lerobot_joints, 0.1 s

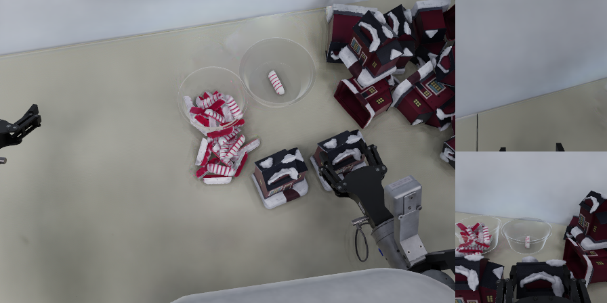R joints 29 66 -108 -111 29 -41 -65, 337 -202 97, 96 22 -17, 23 -97 0, 61. L joints 8 19 -21 -118 2 53 -42, 467 318 186, 80 -23 -56, -28 -96 -1, 70. Camera 112 36 855, 32 -6 -94, -17 -98 0
{"right_j1.pos": 29.2, "right_j2.pos": 65.8, "right_j3.pos": -108.1, "right_j4.pos": -111.3, "right_j5.pos": 28.9, "right_j6.pos": -41.3, "right_j7.pos": -64.9, "right_grip.pos": 86, "left_j1.pos": 8.2, "left_j2.pos": 18.6, "left_j3.pos": -20.7, "left_j4.pos": -117.8, "left_j5.pos": 1.7, "left_j6.pos": 52.9, "left_j7.pos": -42.3, "left_grip.pos": 100}

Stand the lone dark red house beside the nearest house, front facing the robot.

{"right_j1.pos": 26.7, "right_j2.pos": 66.0, "right_j3.pos": -105.7, "right_j4.pos": -111.2, "right_j5.pos": 28.9, "right_j6.pos": -40.9, "right_j7.pos": -64.0, "right_grip.pos": 100, "left_j1.pos": 8.2, "left_j2.pos": 18.6, "left_j3.pos": -20.7, "left_j4.pos": -117.8, "left_j5.pos": 1.7, "left_j6.pos": 52.9, "left_j7.pos": -42.3, "left_grip.pos": 100}
